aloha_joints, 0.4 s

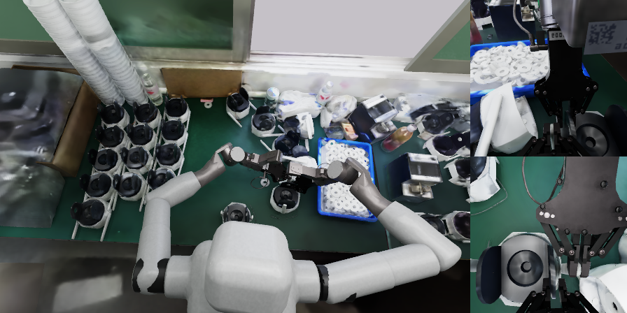R joints 108 74 -125 -111 41 26 50, 358 -226 106, 7 44 -90, 99 -16 -1, 11. L joints -53 13 71 -72 -36 11 -49, 387 -202 132, -19 -91 -37, -98 20 0, 4. Camera 30 34 1145, 40 0 -92, 4 -100 2
[-0.934, 0.223, 1.234, -1.261, -0.626, 0.195, -0.859, 0.06, 1.890, 1.297, -2.179, -1.937, 0.716, 0.459, 0.870, 0.16]

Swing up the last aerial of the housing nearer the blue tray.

[-0.962, 0.264, 1.206, -1.321, -0.659, 0.244, -0.883, 0.42, 1.891, 1.298, -2.178, -1.930, 0.711, 0.462, 0.863, 0.00]
